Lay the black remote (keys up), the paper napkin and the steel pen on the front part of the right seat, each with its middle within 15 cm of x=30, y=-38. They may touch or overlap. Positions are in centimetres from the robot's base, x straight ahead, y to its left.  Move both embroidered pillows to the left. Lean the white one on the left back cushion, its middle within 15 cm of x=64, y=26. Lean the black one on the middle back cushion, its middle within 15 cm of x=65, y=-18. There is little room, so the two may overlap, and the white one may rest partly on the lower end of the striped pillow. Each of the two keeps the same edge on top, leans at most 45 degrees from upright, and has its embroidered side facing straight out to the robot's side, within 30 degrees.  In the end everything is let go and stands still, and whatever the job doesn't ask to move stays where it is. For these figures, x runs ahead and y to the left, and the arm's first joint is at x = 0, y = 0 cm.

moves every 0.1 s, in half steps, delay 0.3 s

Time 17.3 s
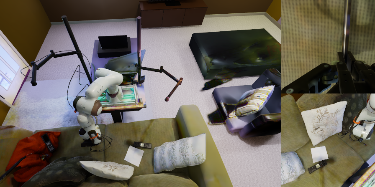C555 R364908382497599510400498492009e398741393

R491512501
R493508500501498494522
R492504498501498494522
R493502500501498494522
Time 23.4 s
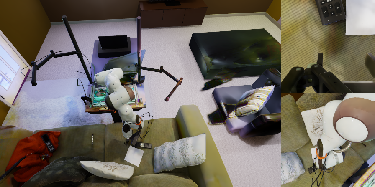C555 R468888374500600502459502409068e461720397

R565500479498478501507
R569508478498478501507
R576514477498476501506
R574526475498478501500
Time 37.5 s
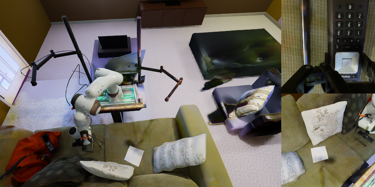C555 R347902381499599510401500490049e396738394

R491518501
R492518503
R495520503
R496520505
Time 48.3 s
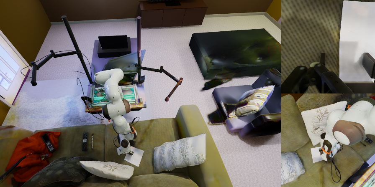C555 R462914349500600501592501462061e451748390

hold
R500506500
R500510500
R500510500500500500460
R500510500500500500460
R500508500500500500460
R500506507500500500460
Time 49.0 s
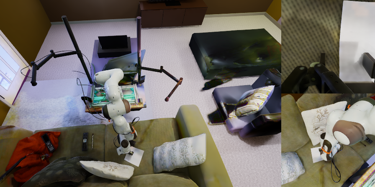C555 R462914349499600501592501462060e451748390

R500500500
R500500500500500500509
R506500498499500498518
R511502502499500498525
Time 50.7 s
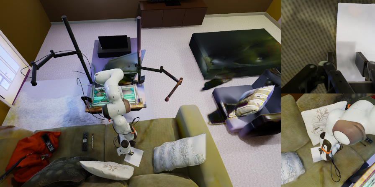C555 R462913348499600501593501462040e451748390

R502500499500500500520
R502502499500500500518
R502506499500500500509
R502508499
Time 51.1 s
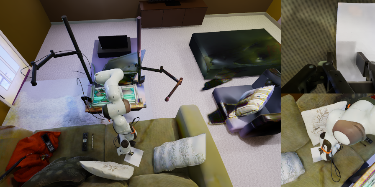C555 R462913348499600501593501462047e451748390

R502512499
R502512499
R501512497
R501512497
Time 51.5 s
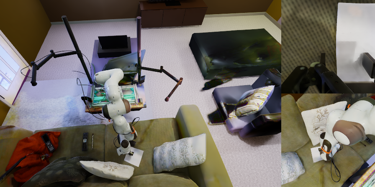C555 R462914348499600501593501462061e451748390

R501516497
R502518499
R500522500
R500524500
R500500500
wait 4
R500506500
R500506500
R500506500
R500506500
R500506500
R500506500
R500506500
R500506500
R500544500500500500488
R498548501500500500488
R501548502500500500490
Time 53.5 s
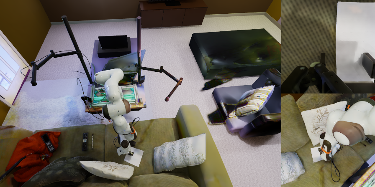C555 R462914347499600500593501462061e451749390

R500550507e499552506
R500550507
R500550507
R500548507
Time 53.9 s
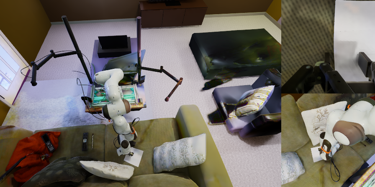C555 R462914346499600500593501462049e451749390

R500548507
R500548507
R500548507
R500524507500500500487
R500520507500500500487
R499520510500500500489e499520503
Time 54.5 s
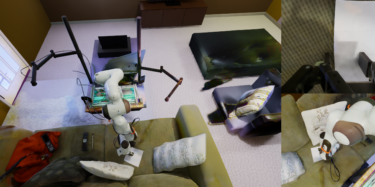C555 R462914346499600501593501462049e451749390

R497522514
R498516516e499520503
R498516516
R497516514
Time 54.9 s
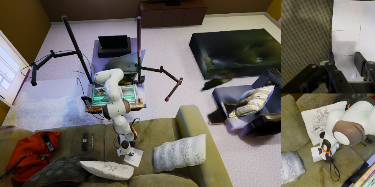C555 R463914346499600500593501462036e451749390

R498516516
R498516516
R498516516
R498516516
R498524516500500500486
R498526516500500500486
R497524517500500500488e499522503
R501524516
R504520517e501524502
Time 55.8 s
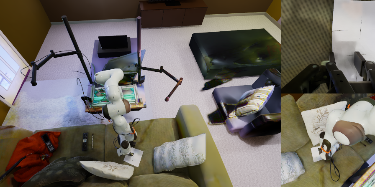C555 R462914346499600500593501462031e451748390

R504520517
R504520517
R504520517
R504520517
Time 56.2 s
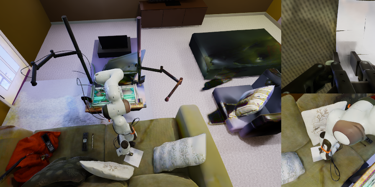C555 R462914346499600500592501462023e451748390

R504520517
R504520517
R504520517500500500486
R504520517500500500486
R504520517500500500487
R508518516499500498492e501518502
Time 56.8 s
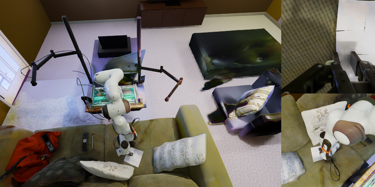C555 R462914346499600500592501462022e451748390

R512516514
R514516515
R514516515
R514516515
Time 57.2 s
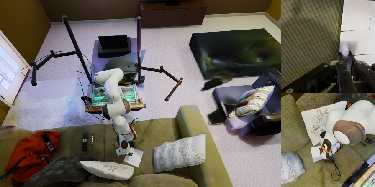C555 R460914346498600501592502462010e451748390

R514516515
R514516515
R514516515
R514516515
R514518515501498497491
R514518515501498497491
R514518515501498497492
R514518515
R514518515
R514518515
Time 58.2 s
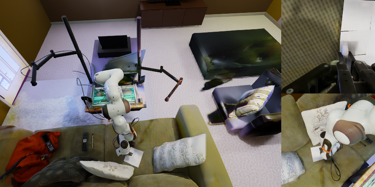C555 R460913346498600500592502462009e451747390

R514518515
R514518515
R514518515
R514518515
R514520515
R514520515
R514520515
R500500500500500500492
hold
R500498500
R498496501
R499494503
R499492503
R498490504
R498490504
R498488504
R497486507
R497484507
R497482507
R497480507
R497480507
R497480507
R497480507
R496480508
R496480508
R496480508
R496480508
R496480508
R496480508
R489454509
R483428511
R471386514
R462350518
R453320524
R461350528
R458344535504496502492
R449344546506494501492
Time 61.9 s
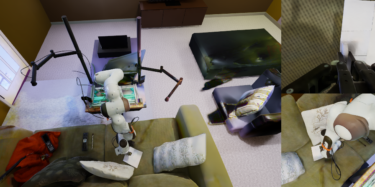C555 R458904345499600499592501460009e450739389

R438336551506492501492
R444366546506492501492
R422374556508490502492
R403384564508486502492
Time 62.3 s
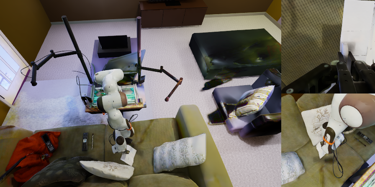C555 R454886345499600498592500460009e446722391

R394406568508484502492
R389422568508484502492
R393438566507484500492
R424452555507486500492
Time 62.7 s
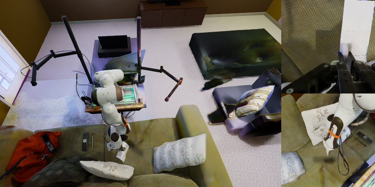C555 R444872348499600499593501463009e439708395

R429460552504486499492
R429464549504486499492
R421468552504484499492
R435468543504486499492
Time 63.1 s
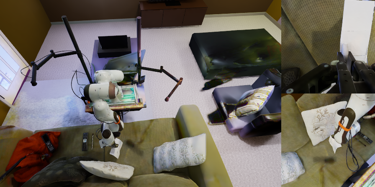C555 R428867354499600501595502468009e429702397

R428468543502486499492
R423468543502486499492
R415468546502484499492
R433468540502486499492
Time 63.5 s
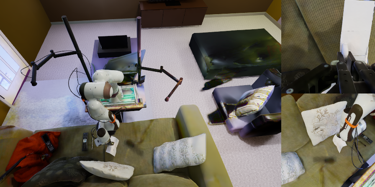C555 R418867358499600503596502472009e421701399

R429468542502486499492
R428468543502484499492
R420468546503484501492
R435468540503486501492
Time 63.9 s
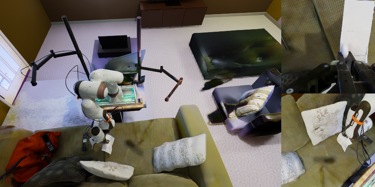C555 R407867362499600505597502477009e413700400

R429468542503486501492
R426468544503486501492
R416468548504484499492
R432468542504486499492
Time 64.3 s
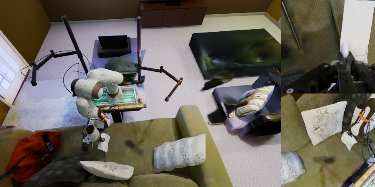C555 R396867366499600505598502482009e406700402

R429468542504486499492
R427468541504486499492
R418470542504484499492
R434470534504486499492
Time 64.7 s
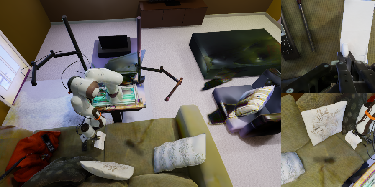C555 R385867371499600506599502487009e399699406

R429472535504486499492
R427472534504484499492
R420472536504484499492
R438474529503486498492
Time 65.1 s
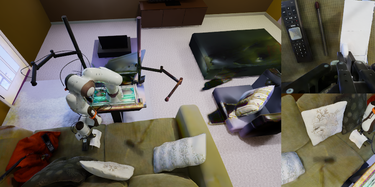C555 R374866375499600507600501492009e392699410

R434476531503486498492
R430478532503486498492e468486538
R419480534504484499492
R437482527503488498492
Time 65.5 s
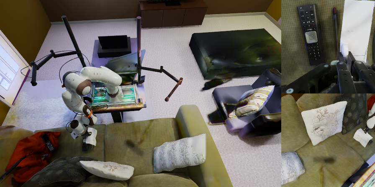C555 R362865379499600508600501497009e386699414

R434492527503488498492
R430502525503488498492
R423510522503488498492
R418524518503490498492
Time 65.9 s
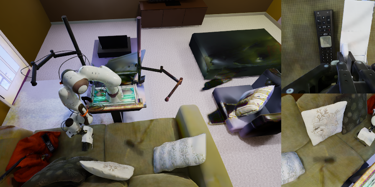C555 R351864383499600509600501502009e381699418

R415534513503492498492
R422540508503492498492
R426548503501494497492
R425554499501494497492
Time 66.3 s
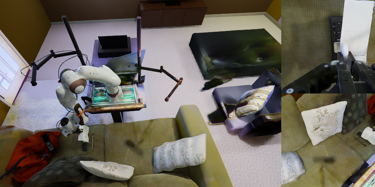C555 R340866387498599510600501506009e376703421

R434552498
R433556496
R432560495
R441552494
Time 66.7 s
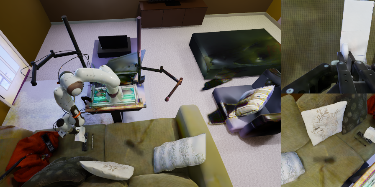C555 R329873388499599510600501507009e369711422

R441558494
R440564492
R452550493
R452554493
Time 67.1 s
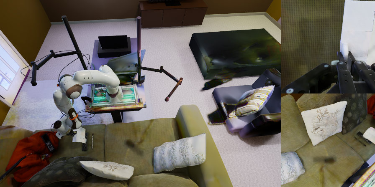C555 R320882387499599510600500508009e364721423

R452556493
R462544494
R464544493
R468540495
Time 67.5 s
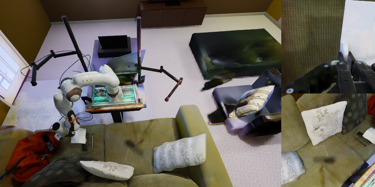C555 R313891387499599511600501508009e361731424

R470536494
R472530494
R475524495
R481520496
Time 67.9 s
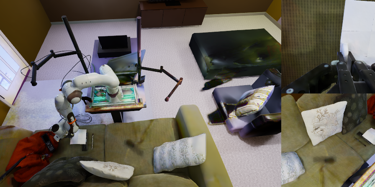C555 R308898387498599511600501508009e360740425

R483516497
R483512497
R486512497
R486510497
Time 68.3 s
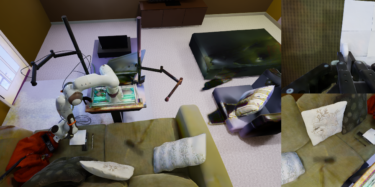C555 R305902386498599511600501508009e360746425

R490506499
R493502500
R496498501501498497532
R497494499501498497532
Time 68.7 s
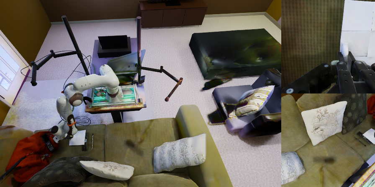C555 R303905386498599511600501508009e360750426

R499492498501498497531
R500492500501498497522
R500492500501498497513
R501494502501500497505
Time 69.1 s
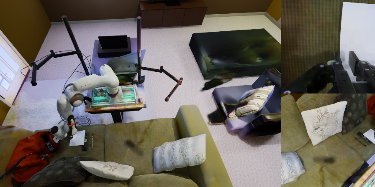C555 R303906386498599511600501508023e360752426

R501494502
R501494502
R501496502
R501496502
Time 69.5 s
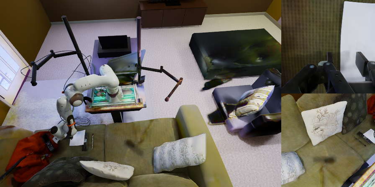C555 R303906386499599511600500509041e360752426

R501496502
R501496502
R501496502
R503496501
hold
hold
R504498502
R504500502
R504500502
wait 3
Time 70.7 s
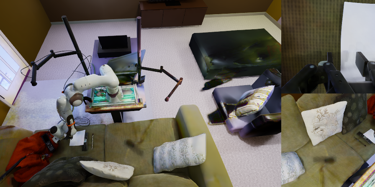C555 R303905386500599511600499508041e359751426

hold
hold
hold
hold
